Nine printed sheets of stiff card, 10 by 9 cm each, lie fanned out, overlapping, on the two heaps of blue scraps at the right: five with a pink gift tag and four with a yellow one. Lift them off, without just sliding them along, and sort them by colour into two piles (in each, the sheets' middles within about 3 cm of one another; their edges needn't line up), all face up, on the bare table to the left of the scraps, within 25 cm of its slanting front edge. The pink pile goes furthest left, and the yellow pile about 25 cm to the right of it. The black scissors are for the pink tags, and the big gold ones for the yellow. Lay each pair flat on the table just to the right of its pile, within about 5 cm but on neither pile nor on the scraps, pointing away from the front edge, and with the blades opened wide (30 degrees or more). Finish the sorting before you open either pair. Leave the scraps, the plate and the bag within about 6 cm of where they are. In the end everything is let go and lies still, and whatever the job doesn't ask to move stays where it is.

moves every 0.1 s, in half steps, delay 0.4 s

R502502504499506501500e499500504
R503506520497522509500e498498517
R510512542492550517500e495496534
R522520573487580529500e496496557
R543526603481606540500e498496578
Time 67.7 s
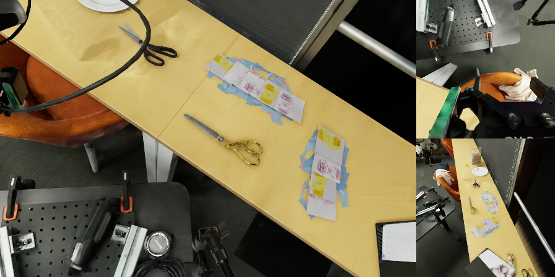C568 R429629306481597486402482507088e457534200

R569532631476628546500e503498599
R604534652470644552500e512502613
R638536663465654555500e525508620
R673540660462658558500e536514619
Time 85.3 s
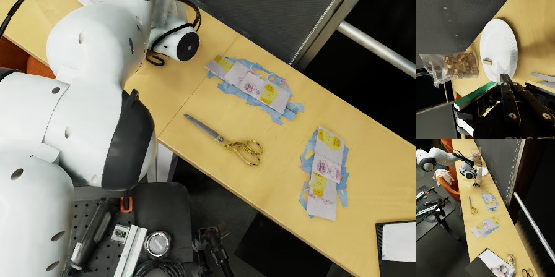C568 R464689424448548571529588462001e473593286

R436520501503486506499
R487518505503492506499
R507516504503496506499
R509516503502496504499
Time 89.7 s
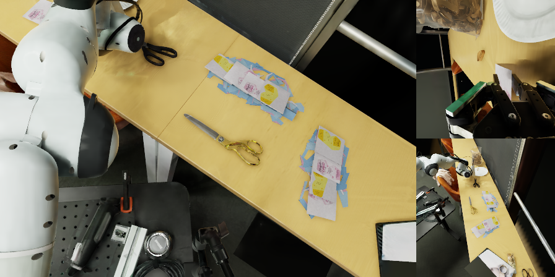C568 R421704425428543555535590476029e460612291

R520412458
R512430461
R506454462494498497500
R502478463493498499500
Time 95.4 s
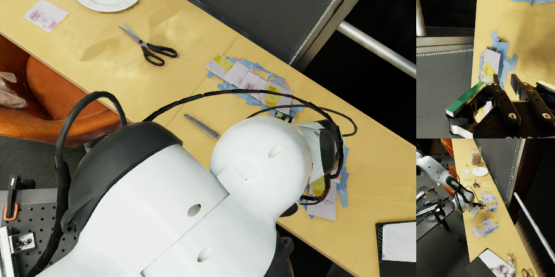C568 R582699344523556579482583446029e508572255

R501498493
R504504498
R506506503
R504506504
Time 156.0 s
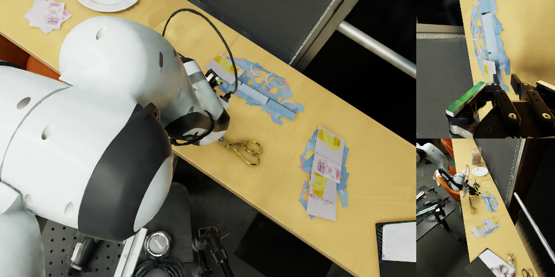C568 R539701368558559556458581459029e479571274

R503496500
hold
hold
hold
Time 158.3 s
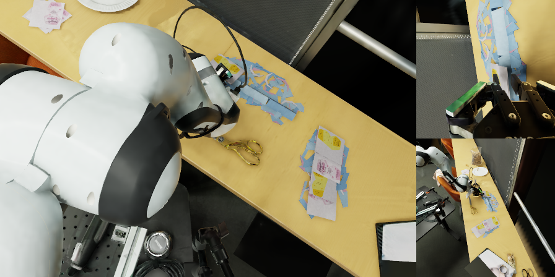C568 R548703376560555558460583462029e482579278

R513518512496500504500
R509518508496500504500
R506518505496500504500
R503516506496500504500
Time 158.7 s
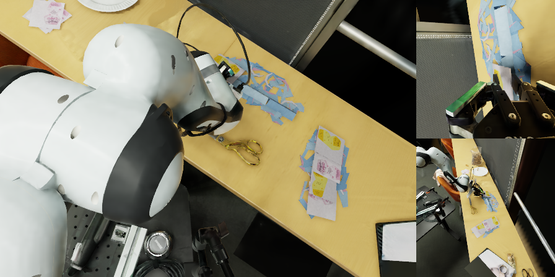C568 R549703378560556558460583461029e483580278

R503514506496500504500
R503514506
R503510506
R502508504
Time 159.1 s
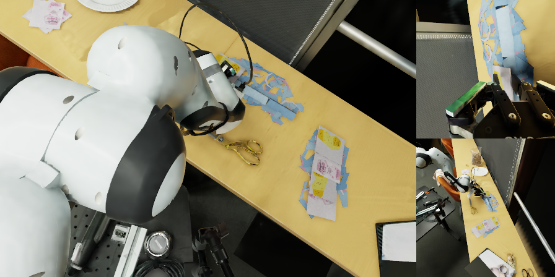C568 R550703378560556558460583461029e483581278

hold
hold
hold
R497496497
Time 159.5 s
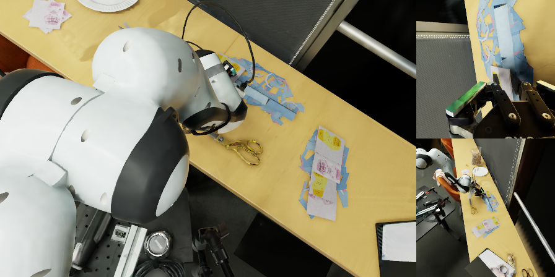C568 R551705379559558557459582460029e484583279

R500496497
R500496497
R500496497
R500496497
R500496497
R500496497
R500494497500500500471
R500492497500500500471
R500474500500500500472
R501456501500500500489
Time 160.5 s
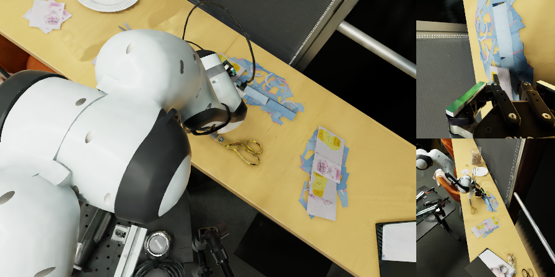C568 R551706379558558557458582460029e485583279

R501434499500500500494
R496424493
R494414489
R494406486
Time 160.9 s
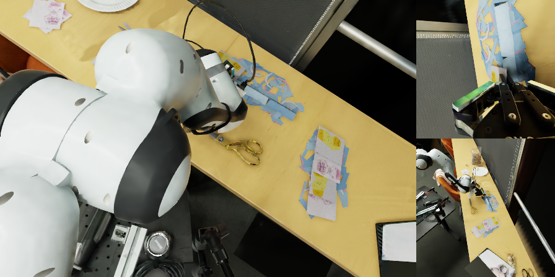C568 R551704380559557557459582460006e485583279

R492428485
R491454483
R491480483
R492496485
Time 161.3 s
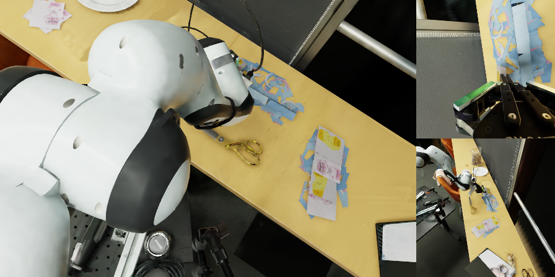C568 R552694381558558558458582460003e484578276

R495500487
R495498490
R497496494
R497494497
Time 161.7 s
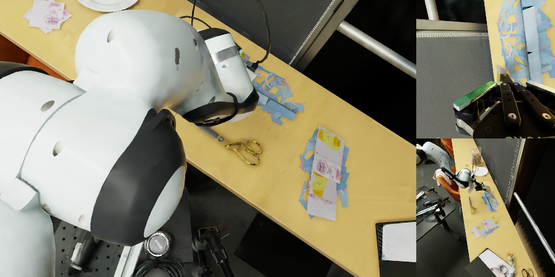C568 R551686380558558558458582460003e483573274

R500492497
R501494499
R503496497
hold
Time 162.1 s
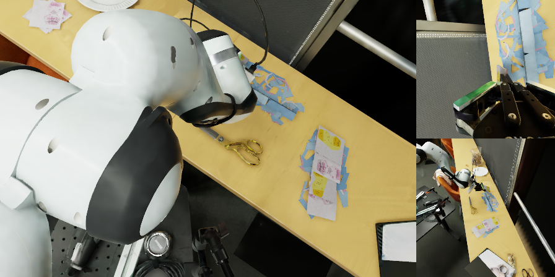C568 R551687379558558557458581459003e482572274

hold
hold
hold
hold
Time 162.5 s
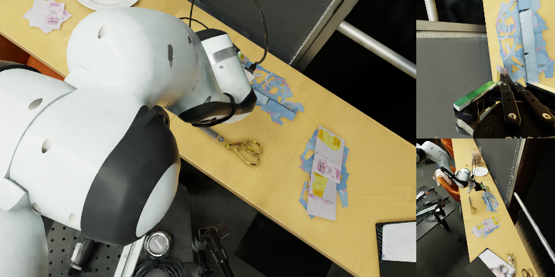C568 R551686379558558557459582460003e481572274

R499502504
R499502504
R499502504
R499502504
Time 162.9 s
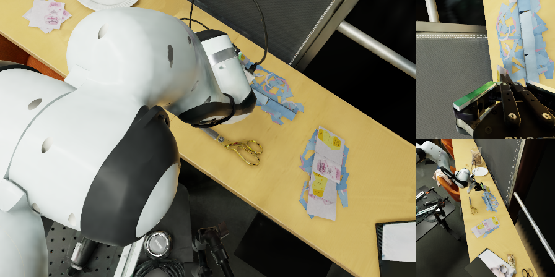C568 R551686379559558557459582460003e481571274

R469504504
R441506505500498497497
R418506503501498496497
R402504499503496494497
R398500495503496494497
R405498490503498494497
R410496487503498494497
R410496487503498494497
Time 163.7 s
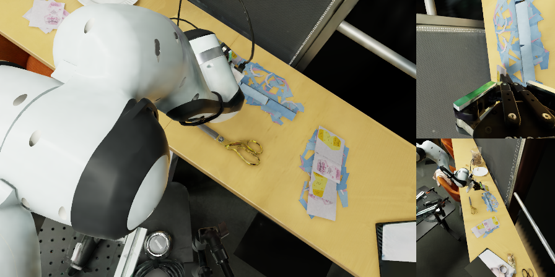C568 R541688381559556558461583460003e477570274

R413496487
R411498490501498496497
R409498491500498494497
R412498491501498493497
